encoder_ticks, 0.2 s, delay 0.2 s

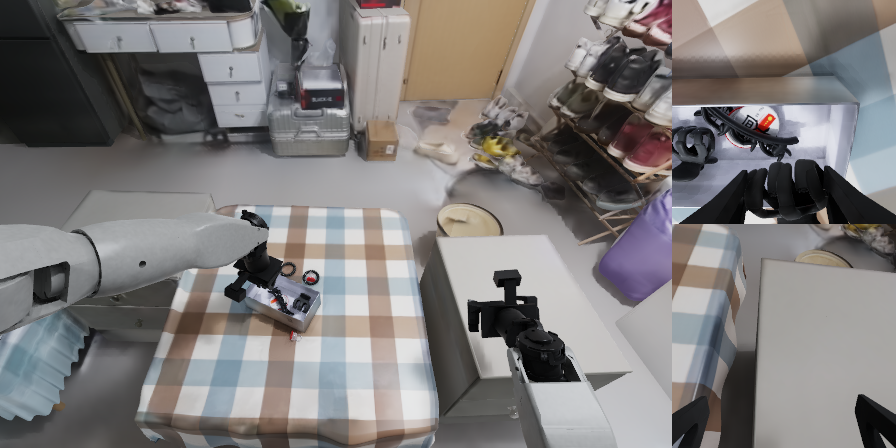R joints 14 -10 -3 113 0 -46 2, 538 -296 195, 81 -8 -58, 1 -99 15, 89. L joints 75 39 -112 -70 -76 -54 13, 637 242 100, 1 -1 -100, 43 90 0, 45. Torso joints -498. Base. Camera 157 57 852, 68 0 -73, 1 -100 2
2203,1940,2017,3339,2049,1523,2066,89,2898,2491,779,1246,1187,1432,2197,45,-498,0,0,2048

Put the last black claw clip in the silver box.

2205,1941,2018,3329,2050,1535,2065,89,2887,2482,779,1265,1183,1432,2192,0,-497,0,0,2048
